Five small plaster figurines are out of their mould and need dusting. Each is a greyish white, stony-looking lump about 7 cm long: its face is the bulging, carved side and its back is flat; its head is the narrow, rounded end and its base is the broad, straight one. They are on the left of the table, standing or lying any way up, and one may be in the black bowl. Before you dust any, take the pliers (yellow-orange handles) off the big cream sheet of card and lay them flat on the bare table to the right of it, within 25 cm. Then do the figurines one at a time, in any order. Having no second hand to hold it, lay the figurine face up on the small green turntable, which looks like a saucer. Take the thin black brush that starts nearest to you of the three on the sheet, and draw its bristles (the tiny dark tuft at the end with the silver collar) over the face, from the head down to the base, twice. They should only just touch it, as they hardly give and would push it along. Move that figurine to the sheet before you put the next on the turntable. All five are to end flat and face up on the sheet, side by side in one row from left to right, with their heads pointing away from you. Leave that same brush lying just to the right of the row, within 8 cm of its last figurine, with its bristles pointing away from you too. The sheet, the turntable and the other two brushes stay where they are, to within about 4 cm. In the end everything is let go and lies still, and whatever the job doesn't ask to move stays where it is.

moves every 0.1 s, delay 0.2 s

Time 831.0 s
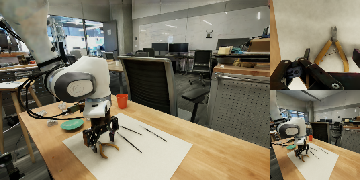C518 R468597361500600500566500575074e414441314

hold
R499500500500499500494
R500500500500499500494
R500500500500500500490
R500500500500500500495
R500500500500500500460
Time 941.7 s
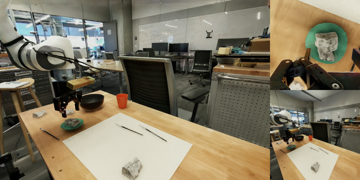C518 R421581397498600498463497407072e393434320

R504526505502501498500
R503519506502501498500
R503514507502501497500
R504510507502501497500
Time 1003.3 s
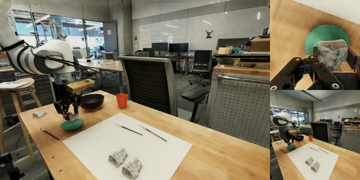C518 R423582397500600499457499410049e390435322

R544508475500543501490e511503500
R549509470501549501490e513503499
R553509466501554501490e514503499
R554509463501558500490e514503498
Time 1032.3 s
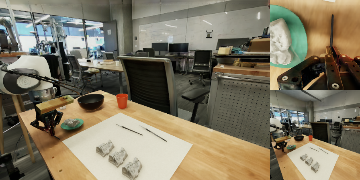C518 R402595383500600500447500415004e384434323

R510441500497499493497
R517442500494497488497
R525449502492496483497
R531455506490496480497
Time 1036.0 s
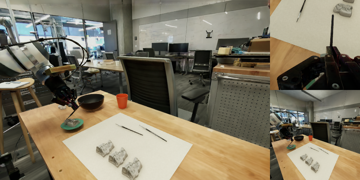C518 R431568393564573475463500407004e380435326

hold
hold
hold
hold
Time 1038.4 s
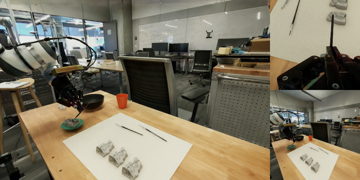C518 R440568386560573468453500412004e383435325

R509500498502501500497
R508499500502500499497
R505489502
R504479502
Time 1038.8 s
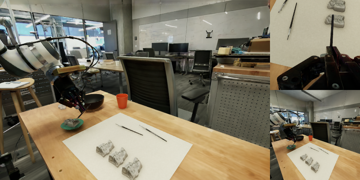C518 R443568384559573466451500413004e384435325

R493479508501495500497
R482483512500491500497
R472489515499489500497
R468494514499489500497
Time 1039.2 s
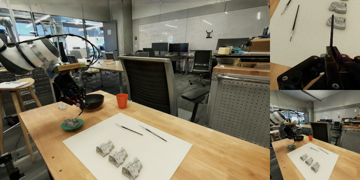C518 R443564387560574469454501411004e383434323

R473497510499491500497
R479498505499494499497
R485499502499496499497
R490499500
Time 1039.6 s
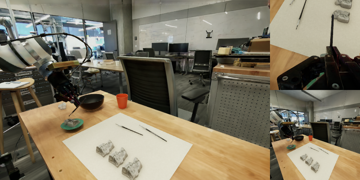C518 R434563392562574474462500408004e381433323

R494503499
R497506498
R498508497
R498510498
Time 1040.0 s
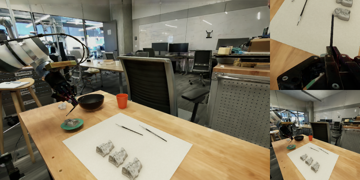C518 R432563393563573474463499407004e380433323

R499512499
R499512500
R499512501
R499509502
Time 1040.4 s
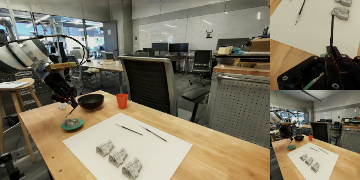C518 R432565391563573473463497407004e380434324

R499507504503500499497
R499505504503500499497
R499505505504500499497
R499505505504500499497
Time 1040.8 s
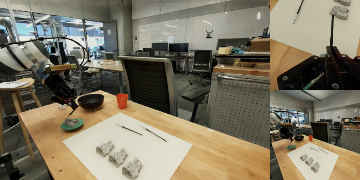C518 R432566391562573472463496407004e381434325

R499505505504500499497
R499505504
R500504502
R501503500
R501501499
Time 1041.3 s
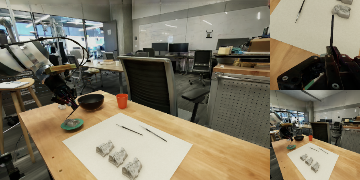C518 R431567392563573474463500407004e380435325

hold
hold
hold
hold
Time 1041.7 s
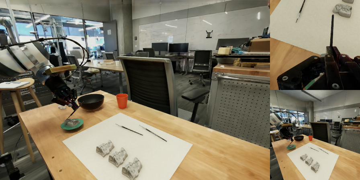C518 R432568392563573475463500407004e380435326

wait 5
R501499498500501501497
R504500496501503502497
R506500496500503501497
R508499495
R508500494500503501497
R509500494501504501497
R509501493501505502497
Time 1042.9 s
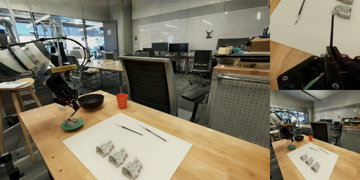C518 R434568391563573474461500408004e381435325

R509501493501505502497
R507501493501505502497
R506502493501505503497
R504502494501505503497
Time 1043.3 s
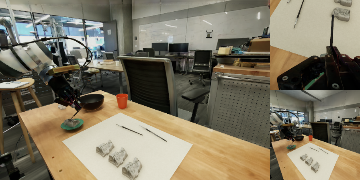C518 R437568390562573472459501409004e382435325

R504502494501505503497
R504502494501505503497
R504502494501505503497
R505502493501505503497
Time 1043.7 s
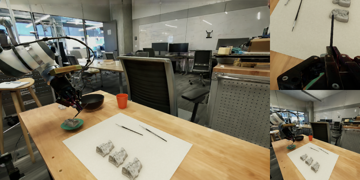C518 R438568388561574471456501410004e382435325

R505502493501505503497
R506502493501506503497
R506502492501506503497
R507501492501506502497
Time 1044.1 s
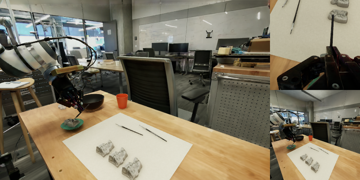C518 R440568387559574470453502412004e383435325

R508501492501506502497
R508500494500504501497
R507498496499501500497
R504488498
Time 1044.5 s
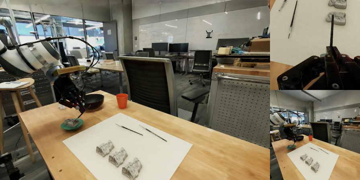C518 R443568385558575468450502413004e384435325

R503478499
R497469498501500503497
R491463496501500505497
R478477492503501511497
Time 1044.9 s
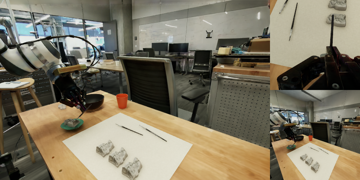C518 R444566386559575469450504414004e383433322

R467493489505501515497
R460509489506500518497
R457520491507499520497
R458524492508499520497
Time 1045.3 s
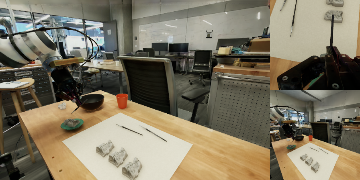C518 R436561385550583474448504415004e382430316

R460524494509500520497
R461523494509500520497
R461521495509500519497
R461521495509499519497
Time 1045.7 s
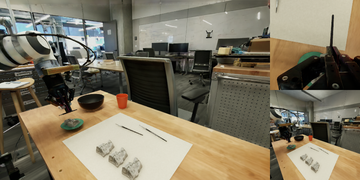C518 R424570384533593482447503415004e381429312

R461521496509499519497
R473513497506499514497
R477512498506499512497
R479511499506499511497
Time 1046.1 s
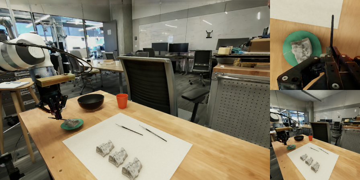C518 R412577383516598491446501416004e381428311

R479512500506499511497
R485509499504498508497
R490511500502498506497
R494512502502498505497
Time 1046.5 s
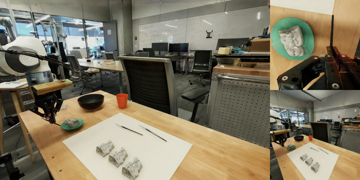C518 R405581382506600497445501416004e381428311

R495513503502499504497
R497514503501499504497
R497514503501498504497
R497514504501498504497
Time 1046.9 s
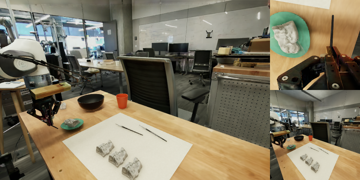C518 R403583382504600499445501416004e381429313

R497513504501498503497
R497512504501499503497
R498509504
R499507504
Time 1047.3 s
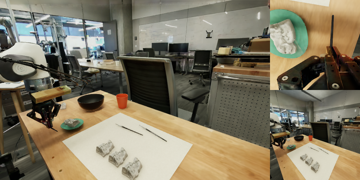C518 R402586382502600500446501416004e382430315

R500505504
R501504504
R501504504
R501503504
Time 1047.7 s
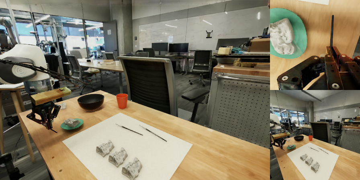C518 R402587382501600500445501416004e382430316

R501503504
R501502504
R500502504
R500501503
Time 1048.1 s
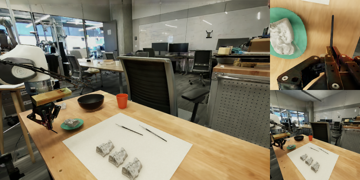C518 R402587382500600500446500416004e383430316

R500500502
hold
hold
hold
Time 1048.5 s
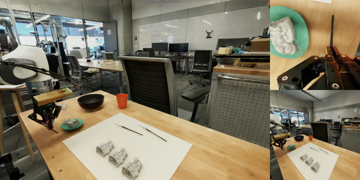C518 R402588383500600500446500416004e383431317

hold
R500509499
R500518499
R500522499
R500523500
R501518501
R501513502
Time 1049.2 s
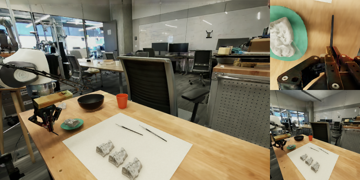C518 R402591382499600500446500416004e384432320

R502507502
R502504502
R502502502
R502501501
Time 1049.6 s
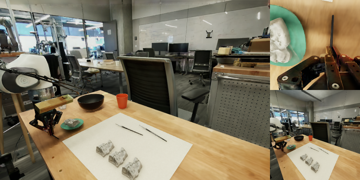C518 R402595382499600500446499416004e386434324

R502501501500500499519
R502501500500499499519
R501501500500500499516
R501501500500499499508
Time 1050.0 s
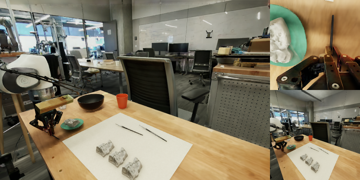C518 R402595383499600500446500416015e386435324

R500486500
R500471501
R506460505500498500500
R511451507499497500500
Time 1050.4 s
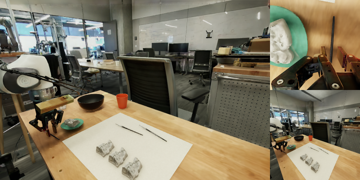C518 R402594384500600501447501415023e385434323

R520454511498494500500
R528461515498492501500
R531471516498491501500
R530480515498492501500
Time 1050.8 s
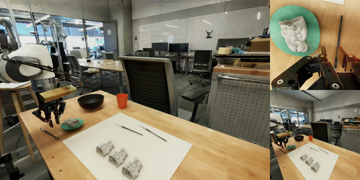C518 R406585388501600502450502413023e384431318

R524486512497493501500
R514491507497495502500
R510494506497496502540
R509496505497496502540
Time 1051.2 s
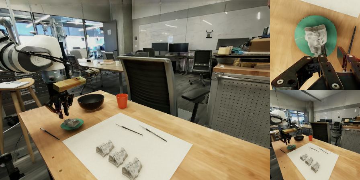C518 R416578394501600503457503410023e385431316

R509496504497497502540
R509496503497497502537
R508496503497497502529
R507496502497497502520
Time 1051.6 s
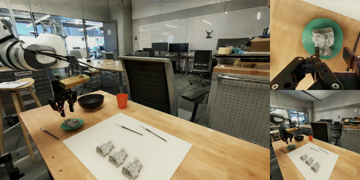C518 R419577396501600502460503408052e386431317

R507496502497498502511
R507496502497498502500
R505497500497498502500
R502498498497499502500
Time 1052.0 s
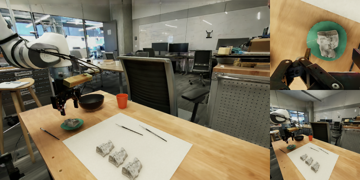C518 R421576398501600502463502407073e387432318

R500499497497499502500
R499499496497500502500
R499499496497500502500
R499498495498500502500
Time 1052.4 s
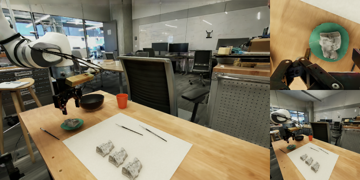C518 R422576399501600502463502407073e387432318

R499498497
R499498498
R498499499
R497499500
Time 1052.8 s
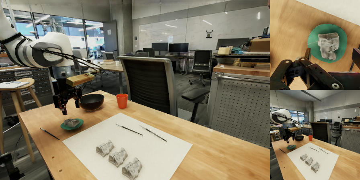C518 R423576398500600500463500407073e387432318

R497499500
R498499500
hold
hold
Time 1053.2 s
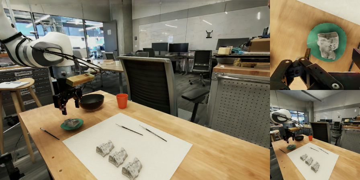C518 R422575398500600500463500407073e387432318

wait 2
R500514499500499500500
R500529499
R500531499
R501536501
R501537502
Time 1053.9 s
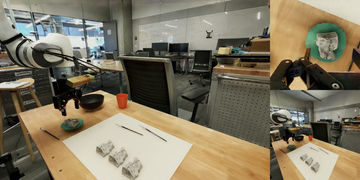C518 R422579397499600499464498407073e388433320

R502532504
R502528505
R502521506
R503516506
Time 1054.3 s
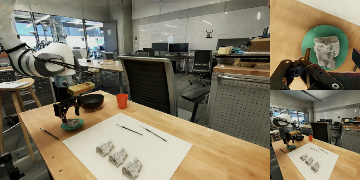C518 R421587396498600498464497407073e390436325

R503511507
R503509507
R503507507
R503507507
